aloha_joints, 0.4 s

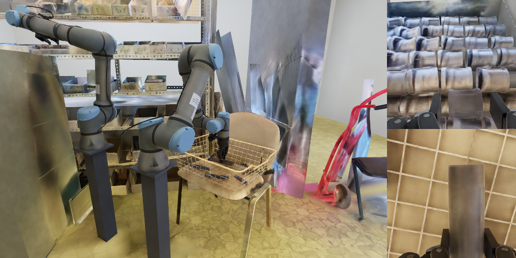R joints -93 -128 -123 -19 90 -94, 479 -394 50, 0 -1 -100, 100 0 0, 33. L joints 20 -83 -81 -78 31 57, 172 807 806, 72 52 -46, 59 -81 1, 50. Camera -669 -865 647, 82 49 -29, 52 -86 0
[0.354, -1.447, -1.418, -1.356, 0.544, 0.992, 0.57, -1.617, -2.234, -2.154, -0.328, 1.564, -1.636, 0.38]

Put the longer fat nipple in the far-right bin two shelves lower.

[0.595, -1.365, -1.341, -1.845, 0.490, 1.377, 0.57, -1.616, -1.977, -2.222, -0.317, 1.738, -1.763, 0.00]
